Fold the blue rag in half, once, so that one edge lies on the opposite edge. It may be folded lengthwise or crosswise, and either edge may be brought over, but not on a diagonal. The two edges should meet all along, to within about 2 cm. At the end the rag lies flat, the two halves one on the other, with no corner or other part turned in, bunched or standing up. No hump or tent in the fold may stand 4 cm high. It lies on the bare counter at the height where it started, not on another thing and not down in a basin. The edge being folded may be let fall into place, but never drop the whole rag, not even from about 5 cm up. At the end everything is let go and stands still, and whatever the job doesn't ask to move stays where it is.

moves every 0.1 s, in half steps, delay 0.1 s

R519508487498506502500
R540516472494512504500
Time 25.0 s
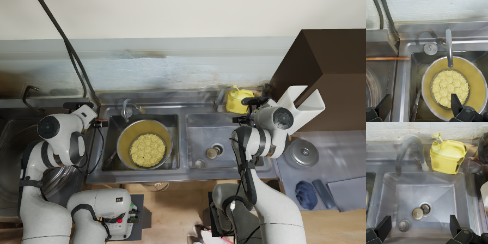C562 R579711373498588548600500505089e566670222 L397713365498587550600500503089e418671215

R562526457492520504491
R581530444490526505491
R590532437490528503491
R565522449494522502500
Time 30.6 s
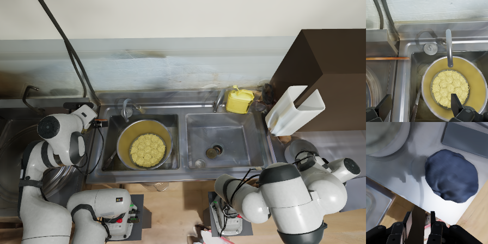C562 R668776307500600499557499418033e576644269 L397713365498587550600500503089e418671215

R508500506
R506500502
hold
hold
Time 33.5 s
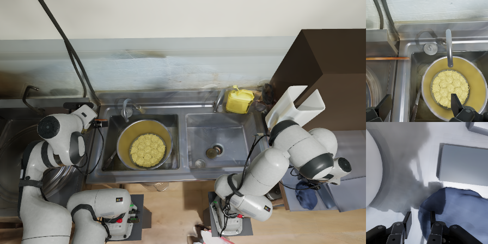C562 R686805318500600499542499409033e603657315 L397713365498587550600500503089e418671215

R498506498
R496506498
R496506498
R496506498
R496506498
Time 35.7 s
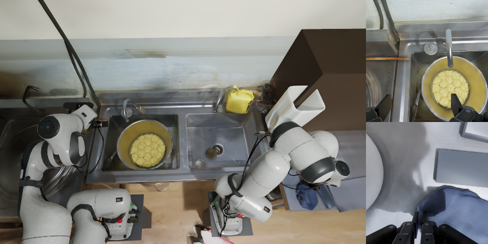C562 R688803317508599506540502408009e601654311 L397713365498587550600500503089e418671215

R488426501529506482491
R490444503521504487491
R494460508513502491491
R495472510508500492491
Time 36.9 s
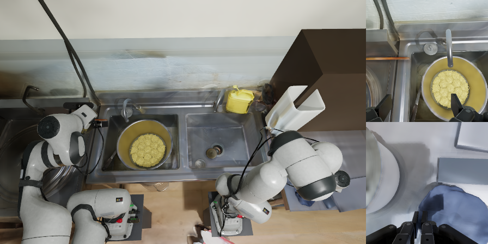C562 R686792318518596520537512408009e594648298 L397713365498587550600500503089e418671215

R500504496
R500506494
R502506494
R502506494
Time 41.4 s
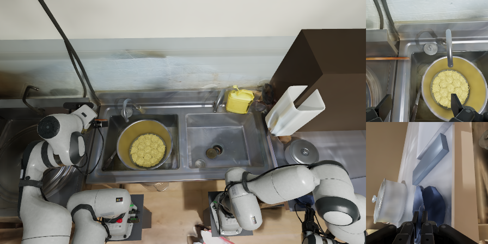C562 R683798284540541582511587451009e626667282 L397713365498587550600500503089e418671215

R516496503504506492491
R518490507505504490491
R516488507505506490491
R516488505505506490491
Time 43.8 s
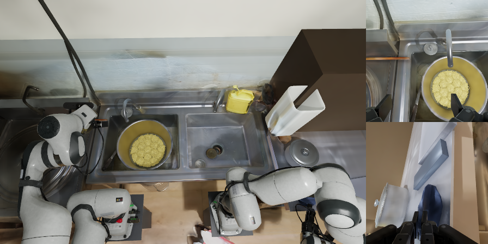C562 R685798284544537582513588454009e628669280 L397713365498587550600500503089e418671215

hold
hold
R498502496498500502514
R498500496498500502512
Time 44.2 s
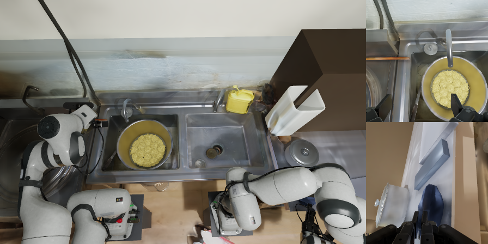C562 R685797284544536582513588454009e628668280 L397713365498587550600500503089e418671215

R495496490498500502514
R493494486
R485486473492500506505
R476480463483498509500
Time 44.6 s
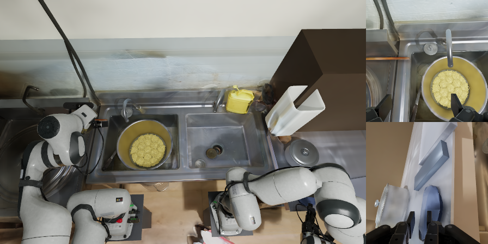C562 R685797283545537581513587453023e627667280 L397713365498587550600500503089e418671215

R468458454473496517509
R467434452467498522506
R474404463463498524511
R479380477461500524506
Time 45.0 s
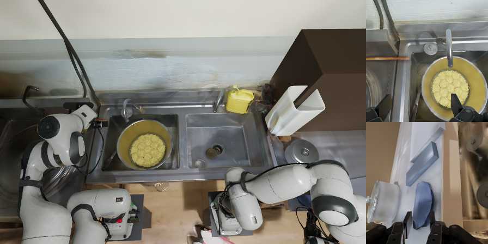C562 R681795275540552575507580441032e618660281 L397713365498587550600500503089e418671215

R488382495469500518508
R494392508477502511500
R495424510490502503500
R494458500
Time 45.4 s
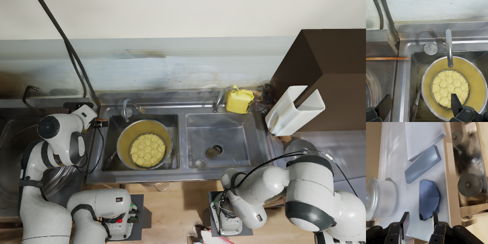C562 R680780274534568565499569428040e593646278 L397713365498587550600500503089e418671215

R495484490
R497500482496498504500
R501504480494498506500
R505502482494496506500
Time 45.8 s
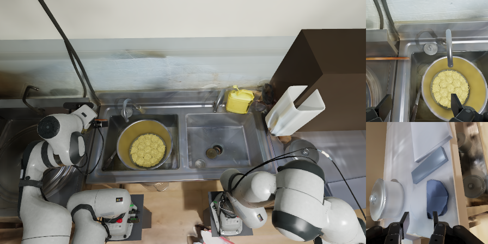C562 R678776275536567565499570429040e584644273 L397713365498587550600500503089e418671215

R509500482494498504500
R511498485
R511498489
R504502492
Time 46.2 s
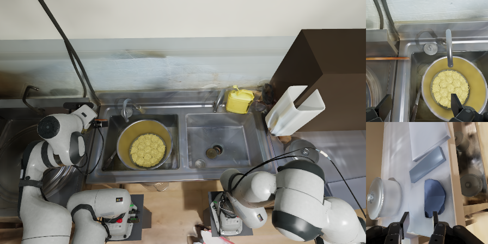C562 R679776274534569564499568427040e584644273 L397713365498587550600500503089e418671215

R502504496
R498506498
R498506500
hold
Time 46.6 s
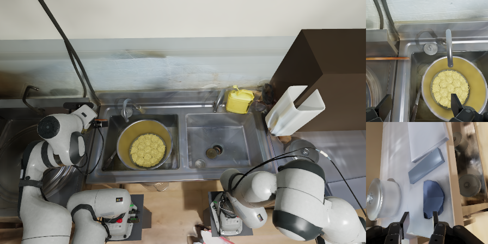C562 R679776273534569563499568426040e585644273 L397713365498587550600500503089e418671215

hold
hold
R502496502
R502496504
R500498504
R500498504
R500498504
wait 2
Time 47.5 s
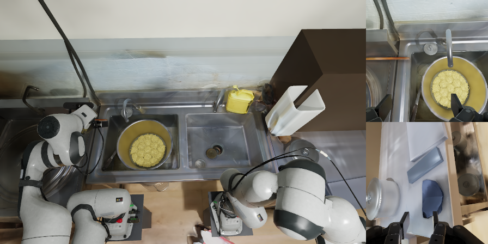C562 R679777273534570563499568426040e585645274 L397713365498587550600500503089e418671215

hold
hold
hold
hold
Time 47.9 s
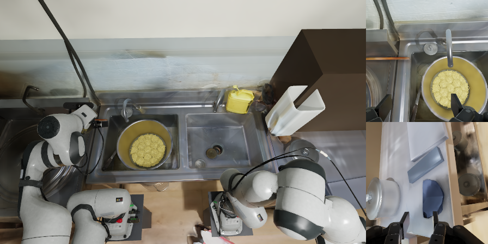C562 R679776273534570563499568426040e585645274 L397713365498587550600500503089e418671215

hold
hold
hold
hold
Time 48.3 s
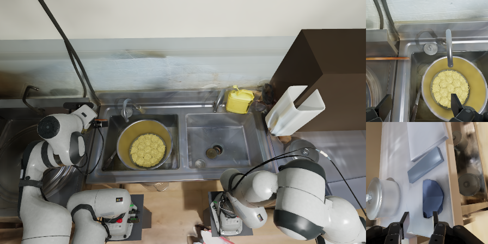C562 R679776273534570563499568426040e585645274 L397713365498587550600500503089e418671215

hold
hold
hold
hold
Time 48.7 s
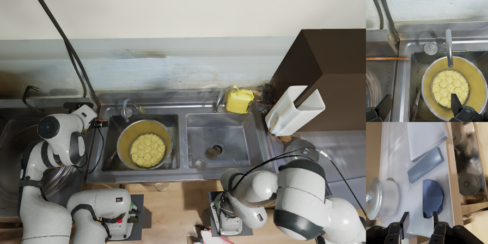C562 R679776273534570563499568426040e585645274 L397713365498587550600500503089e418671215

done
